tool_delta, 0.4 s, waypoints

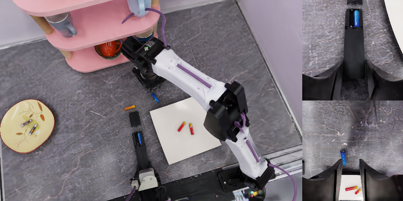R 17 703 254, 0 99 11, 82 -7 57, 29. L -20 727 -37, -20 37 91, 97 -2 23, 38. Camera 746, 1 96 28, 100 -1 0

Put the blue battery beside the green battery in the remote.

R490488486508496499501 L497500498499499500462
